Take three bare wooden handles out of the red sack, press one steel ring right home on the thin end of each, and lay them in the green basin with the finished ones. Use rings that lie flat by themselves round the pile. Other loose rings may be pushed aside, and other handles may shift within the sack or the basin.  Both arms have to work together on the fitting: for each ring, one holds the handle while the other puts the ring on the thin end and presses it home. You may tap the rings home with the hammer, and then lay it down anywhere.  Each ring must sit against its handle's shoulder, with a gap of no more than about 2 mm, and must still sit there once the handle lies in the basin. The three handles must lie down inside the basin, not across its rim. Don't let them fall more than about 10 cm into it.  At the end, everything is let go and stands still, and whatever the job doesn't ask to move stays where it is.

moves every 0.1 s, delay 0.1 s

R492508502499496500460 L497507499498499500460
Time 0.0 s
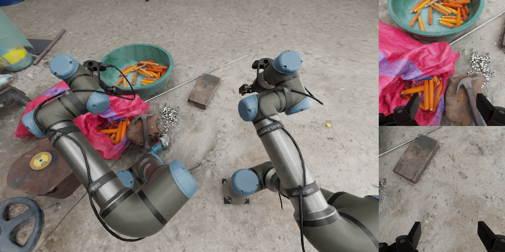C557 R576653396499589546600499502087 L403649393498588547600503500087

R485515503497491500460 L494513498497499501460
R471529506495484500460 L488525497495498501460
R464536508494480499463 L486530497494498502465
R454546510493475498479 L481540496491497502480
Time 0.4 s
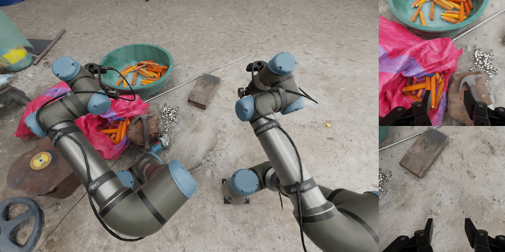C557 R570660397494591542599500515048 L400655392496590544600504501049

R452548510492473498488 L479544495490497503491
R449551510491471497500 L477549495489497502500
R450551510492471496500 L477549495489497503500
R449551511493471495500 L477550495488497502500
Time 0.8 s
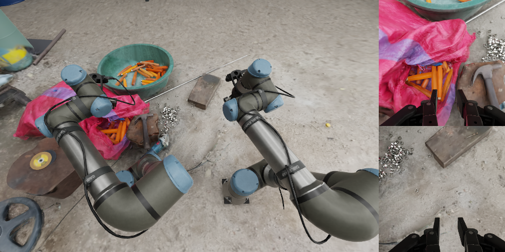C557 R552677401485595529588500548031 L393671390492594532600507504035

R450551511493472495500 L477550494488497503500
R450550510493472494500 L477550494488497502500
R451551510494472494500 L477550494489497503500
R450551510495472493500 L481550495491498502500
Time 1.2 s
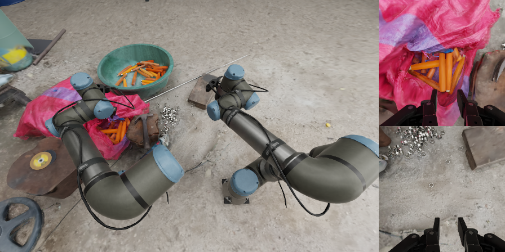C557 R533695404484598515565499576031 L384689388488598517599511507035

R450551511495472493500 L485551496492498502500
R456551509496473492500 L491549497495499500500
R461551509497473493500 L495549498497499500500
R472552506498476493500 L499544499
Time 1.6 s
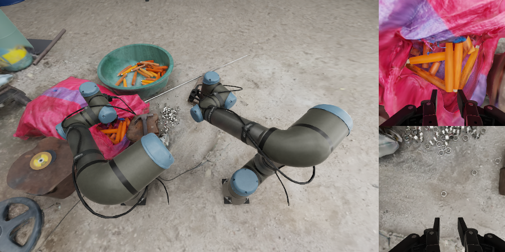C557 R516714407490599504535500594031 L379707386486599508599513508035

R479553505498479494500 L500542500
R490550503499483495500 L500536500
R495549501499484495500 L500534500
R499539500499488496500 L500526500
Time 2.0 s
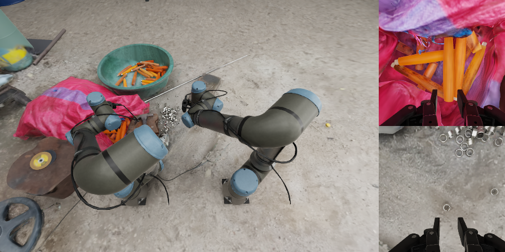C557 R509733409497600501510500600031 L379722386486599508599513508035

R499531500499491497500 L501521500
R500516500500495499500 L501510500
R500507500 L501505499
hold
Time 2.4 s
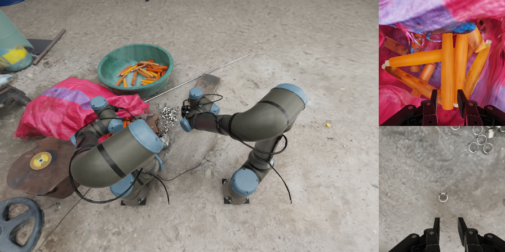C557 R509743409500600500499500600031 L379728386486599508599513508035

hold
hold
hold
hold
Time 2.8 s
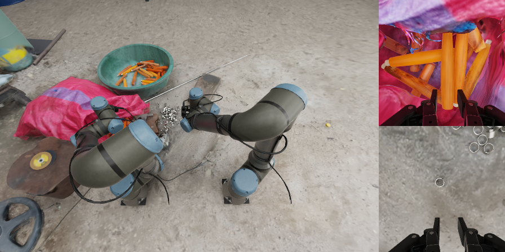C557 R509743409500600500499500600031 L379728386487599507599513508035

R490500498
R481500495
R469500493
R465500493
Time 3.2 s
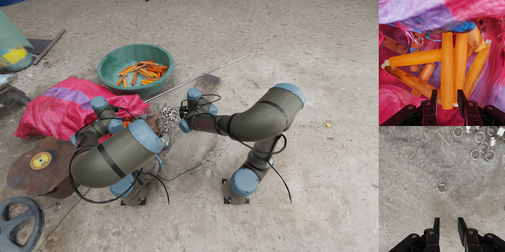C557 R505743407500600500498500600031 L379728386486599507599513508035

R468500494
R474500495
R486500497
R493500498
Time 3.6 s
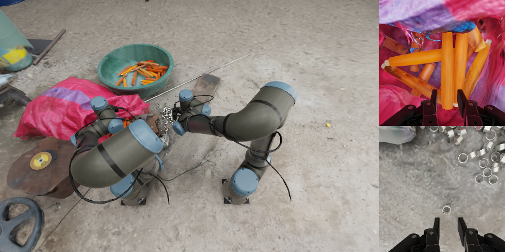C557 R494743405500600500498500600031 L379728386486599507599513508035

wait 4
R500503500 L499504501500500498500
R500506500 L499507502500499496500
R500509501 L499510502500499495500
R501510500 L499509502500499495500
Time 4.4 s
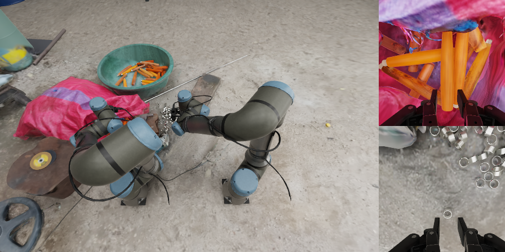C557 R493744405500600500498500600031 L379730386489599507599510509035

R501509500 L499509502500499496500
R501509499 L499509502500499497500
R501509500 L499509502
R501509500 L499509502500500498500
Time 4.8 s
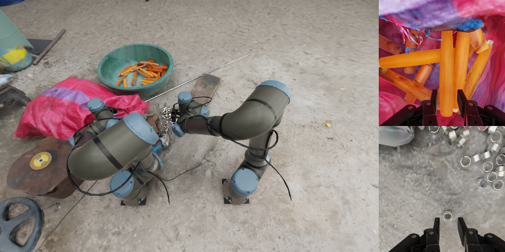C557 R493747405500600500498500600031 L378733387493600507599506510035

R500509500 L500509501
R501509500 L500508501
R501509499 L500507501
R501509499 L500508501
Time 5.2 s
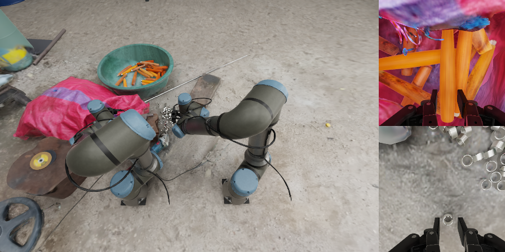C557 R493749405500600500498500600031 L378736387495600507599504510035

R501509500 L501509501
R500509500 L501509501
R501506500 L501506500
R501503499 L500502500
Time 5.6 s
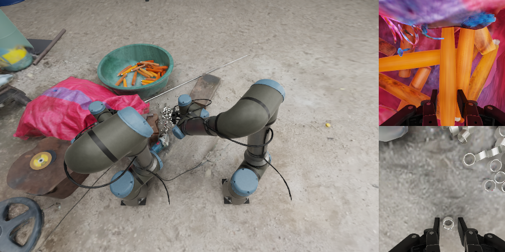C557 R493752405500600500498500600031 L378739387495600507599504510035

hold
hold
R500501500500501500468 L500500501500500500465
R500501500500501500468 L500500501500500500465
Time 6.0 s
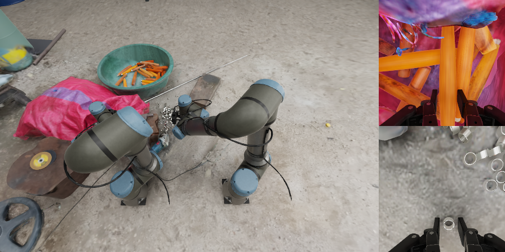C557 R493752405500600500498500600030 L378739387495600507599504510033

R500500500500500500470 L500500501501500500468
R501500500500500500483 L500499501501500500474
R501500500500500500483 L500499500500500500474
R500500500500500500483 L501500500500500500474
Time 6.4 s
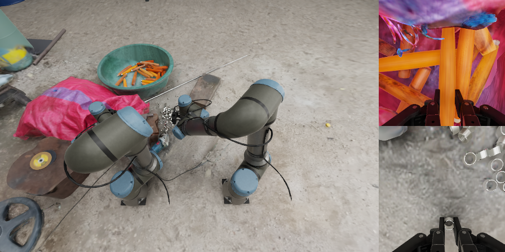C557 R493753405500600500499500600017 L378739387495600508599504510026

R500492500 L502493498495499500490
R500484500 L503486497491498500490
R500470501 L504479495486497500490
R499463502 L504478496485497500490
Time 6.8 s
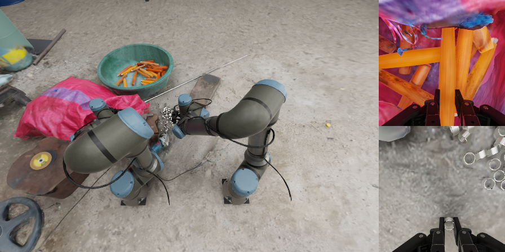C557 R494749404500600500499500600017 L379736386495600500599505511026

R497456504500500502490 L505476494485499500490
R495455507500500504490 L505476492486500500490
R492452511500500507490 L504474486488503500490
R491450514501500508490 L503473483489505500490
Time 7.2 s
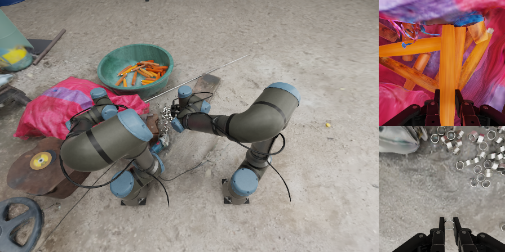C557 R492734406497600499499500600017 L381727384496598482599506511026

R487448519501500512490 L503468483493511501490
R485448522501500514490 L504464485497515502490
R484448524500500515490 L508458497506523501490
R484448524500500515490 L511456508513527499490
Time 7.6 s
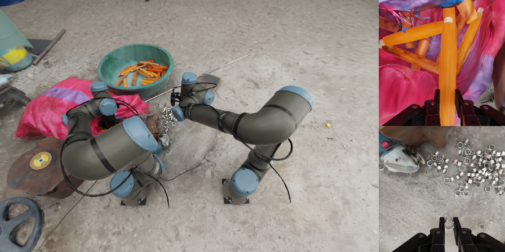C557 R488716412482598500498500600017 L382716378492597475600508496026

R484447525500500515490 L518463527520531495490
R484447525501500516490 L523473536521530493490
R484447525501501515490 L528481544521530489490
R484449524500501515490 L529483545519529487490
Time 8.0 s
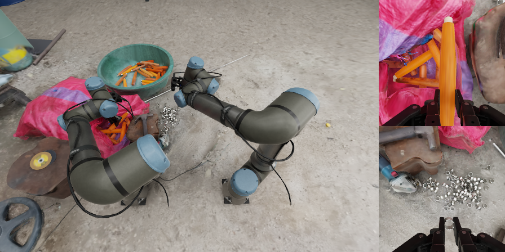C557 R481697421464593499498500600017 L389703388493600502592507461026

R484448525500500515490 L529484547518530485490
R484449525500500516490 L529483548517530484490
R484448525501500516490 L530483547515530482490
R484448525500500515490 L530484546513530481490
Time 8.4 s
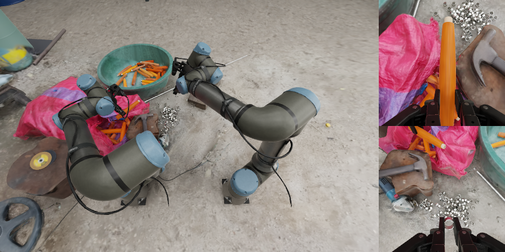C557 R475679429446584499499500600017 L399697406517596524572505431026

R484449525501500515490 L530484545511530480490
R483451524500500515490 L529484545510530479490
R475465521501500513490 L529483545508530478490
R468478518500500510490 L530483544506530478490
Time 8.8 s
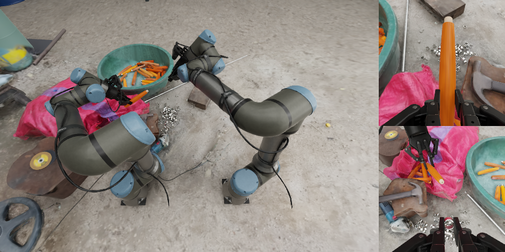C557 R469661438431572499499500600017 L409691423550583524542502409026

R467499510500500506490 L527485539504527480490
R470508505500500503490 L524487535502524481490
R477514501 L517491526501518486490
R482513501 L513493520500514490490
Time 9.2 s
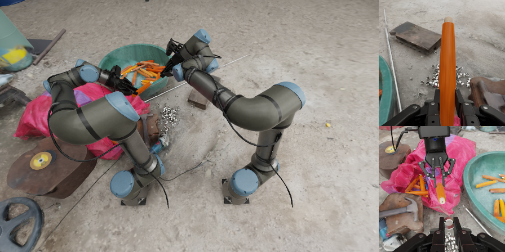C557 R457660441426567499499500600017 L418686437574567508510500401026

R491507500 L507496509500507495490
R496503500 L503498504500502498490
hold
hold
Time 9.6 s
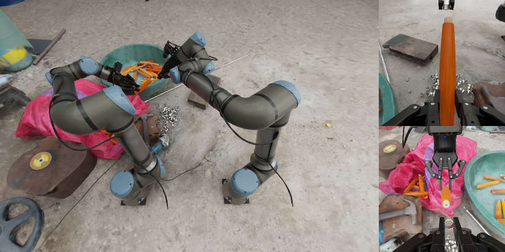C557 R454662441426567499499500600017 L421685441579562501501500400026

hold
hold
R494501500500500501490
R488501499500500502490
R484500498
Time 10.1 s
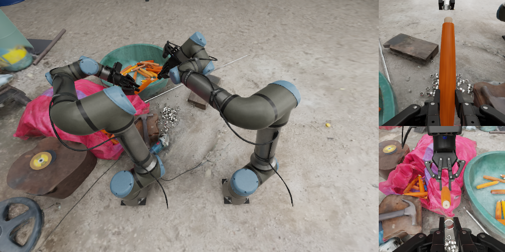C557 R453662441425567499499500600017 L421685441579562501502500400026

R484500498500500503490
R487501499
R489502500
R492504500
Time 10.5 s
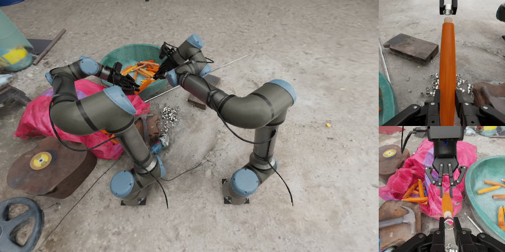C557 R448662440423564499499500600017 L421685440579562501502500400026

R494504500
R495503500
R495503500
R495505500
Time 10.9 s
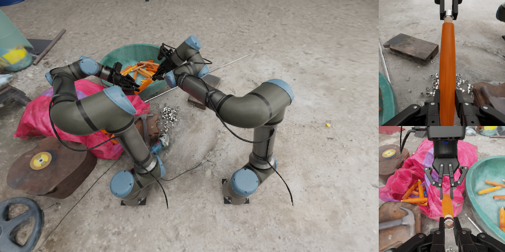C557 R445664440423564499499500600017 L421685440579562502502500400026

R494505500
R494507499
R493508499 L502499501
R494505500
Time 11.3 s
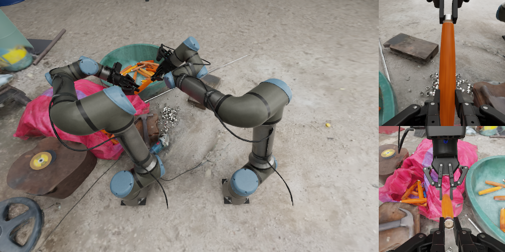C557 R444665440423564499499500600017 L420685440579562502502500400026

R495504500
R496504499
R497504499 L502499500
R498504499 L502499500
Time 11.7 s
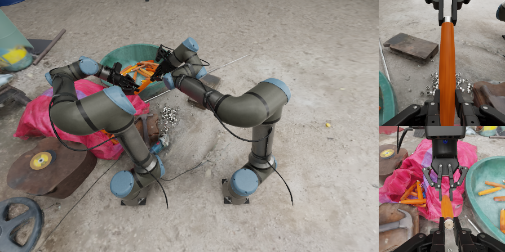C557 R443666441423564500499499600017 L420685440578562501502500400026

R498504499 L502499500
R498504498 L502499500
R498503498 L502499500
R498503499 L502499500
R498503499 L503498501
R498503499499500500515 L503498501
R498503498499500500515 L503498500
R507496498499500500515 L503498500
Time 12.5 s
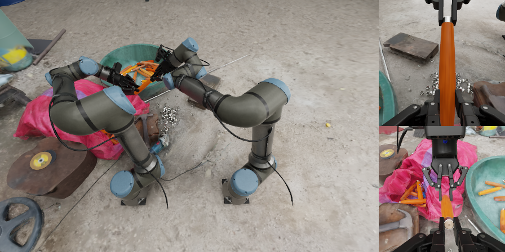C557 R442666441423564500499500600021 L420685440579562502502500400026

R517487499500500500506 L500500500
R534484499500500497500 L493500509500500505490
R544486499500500494500 L487499518501499510490
R551511498500500486500 L476499533503498518490
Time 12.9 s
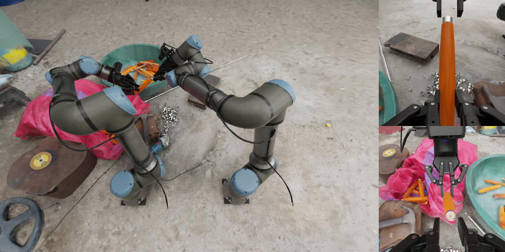C557 R450663440425566499499501600031 L419684442577564502502500400026

R551532498500500481500 L471500541504498523490
R549551497500499477500 L465503553505498527490
R549554497500500477500 L465506558505498527490
R548555497500500477500 L467513562505499523490
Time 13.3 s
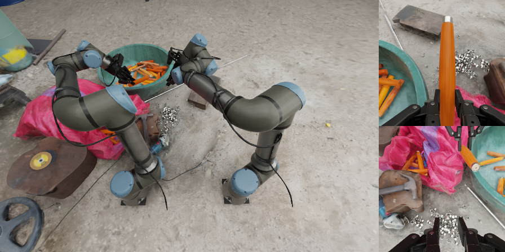C557 R468675440442582499499500600031 L408684458555583507504506400026

R548554496500500477500 L471518563504499520490
R547554497500499477500 L476525563503499515490
R547556496500500477500 L480529563502499512490
R545557497499500478500 L483535558502500509490
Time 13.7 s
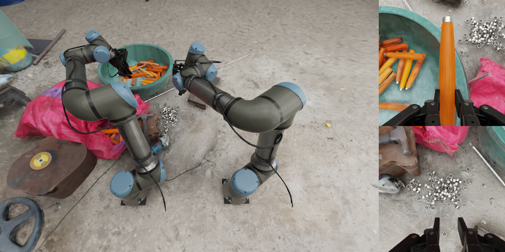C557 R485696439469595500499500600031 L397691480533594511503511401026

R543557496499500478500 L485538555502500509490
R534555498499500483500 L488546544502500507490
R527554498500500486500 L490551537501500506490
R516550499500500492500 L493556523500500503490
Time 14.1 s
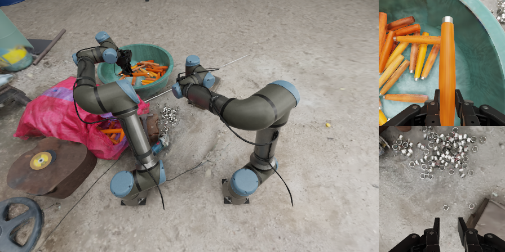C557 R500716439494600500499500600031 L392705499523596514502514401026

R511548499500500494500 L495557516
R505544499 L498558506
R502542500 L500559502
R500535500 L501556499
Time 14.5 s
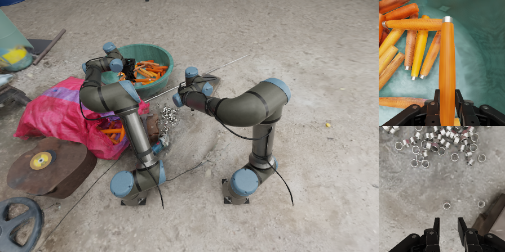C557 R504734439500600500499500600031 L390726504521597514501514401026

R500529500 L500554499
R500516499 L500543499
R500506500 L500533500
L500517500
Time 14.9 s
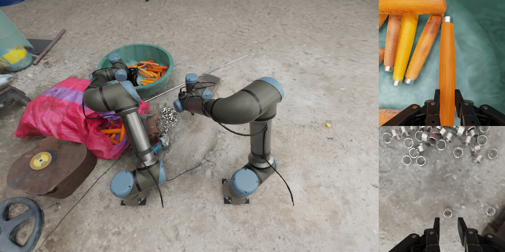C557 R504743439500600500499500600031 L390743504521597514501514401026

L500509499
L500503499
L500502499
hold
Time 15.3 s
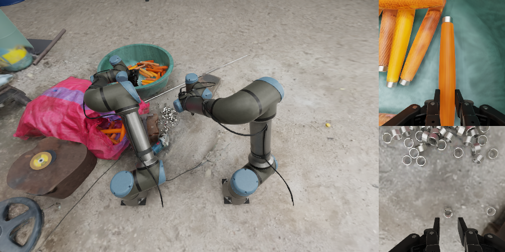C557 R504743439500600500499500600031 L390746504521597514502514401026

hold
L500501500500500501514
L500501500500500501510
L500489500500500501510
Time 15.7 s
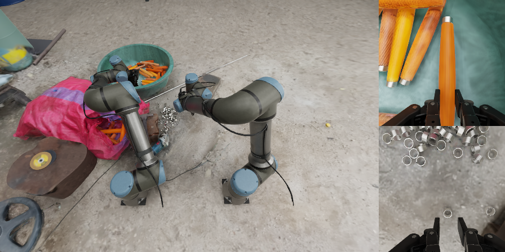C557 R504743439500600500499500600031 L390746504521597514501514401029

L500476500
L500454500
L500440501
L500428499
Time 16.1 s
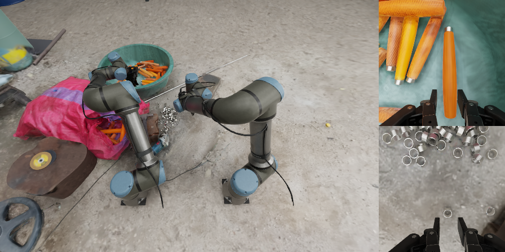C557 R504743439500600500499500600031 L390736504520597513501513401036

L501424497501501500500
L504425483501505500500
L507429472500509500500
L511441454500513501500
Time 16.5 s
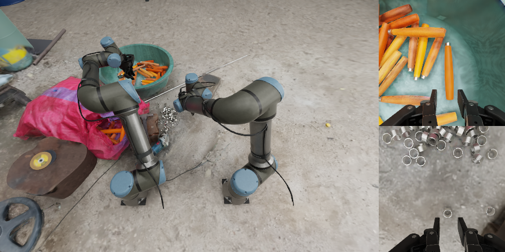C557 R504743439500600500499500600031 L391710500521597513498513401036

L514451444500515501500
L514463434500519501500
L513468432500521500500
L507478427500525501500
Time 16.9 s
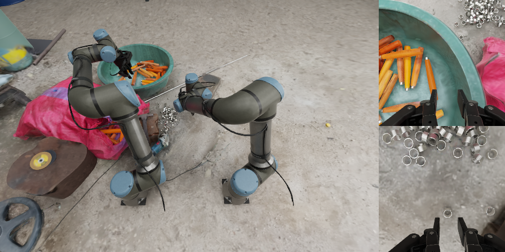C557 R504743439500600500499500600031 L397694480522597508478513403036

L501482425500527501500
L491492424499531502500
L485498426499534501500
L479506427500536502500
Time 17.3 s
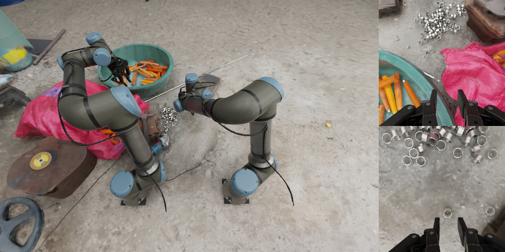C557 R504743439500600500499500600031 L398689453523597499445512417036

L476508427500537501500
L475510427500536502500
L474510428500537501500
L475512429501536502500
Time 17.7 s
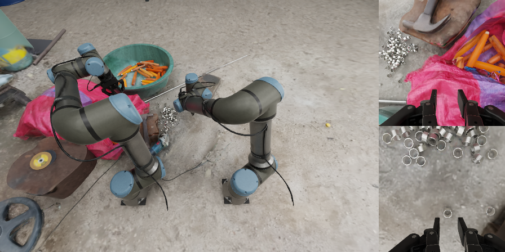C557 R504743439500600500499500600031 L390692426518598488413510451036

L475514430501536501500
L480531444501528502500
L484546457500522501500
L492559479500511501500
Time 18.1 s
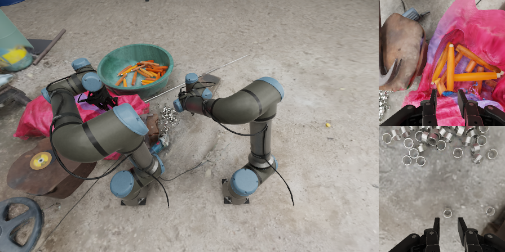C557 R504743439500600500499500600031 L383700402511598483401509490036

L497561490500505500500
L500558500
L500554500
L499541500
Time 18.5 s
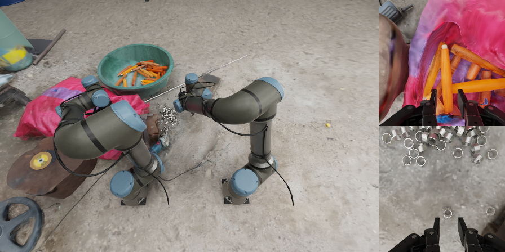C557 R504743439500600500499500600031 L381722399509598483400509497036

L500533499
L500517500
L500507500
hold
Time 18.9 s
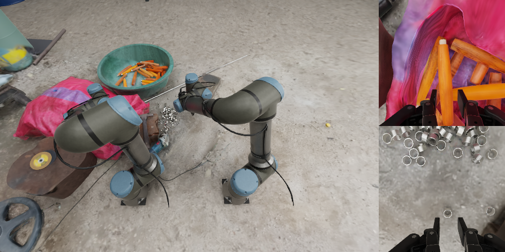C557 R504743439500600500499500600031 L381732399509598483400509497036

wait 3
R500504500 L500503500500499500500
R500507500 L501507499500498500500
R500509500 L502510499499497500500
R501510499 L502511498499497500500
R501510499 L502511498499497500500
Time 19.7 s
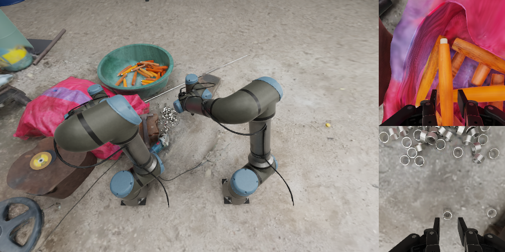C557 R503745439500600500499500600031 L382735398510598483401509494036

R501510499 L502512497
R500510499 L502512497
R500510499 L502512497499499500500
R500510499 L501511498
